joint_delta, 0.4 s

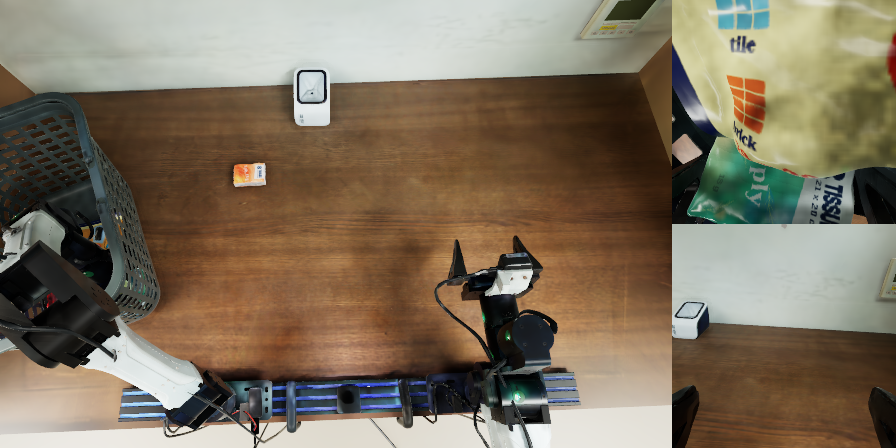R joints -1 0 2 -5 0 -1, 244 -247 202, 100 0 -6, 0 -100 5, 95. L joints 41 118 80 -74 4 -60, 222 427 55, -23 -31 -92, 94 18 -29, 88. Camera 34 17 895, 35 0 -94, -3 -100 -1

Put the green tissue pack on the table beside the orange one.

L504504503497489501486
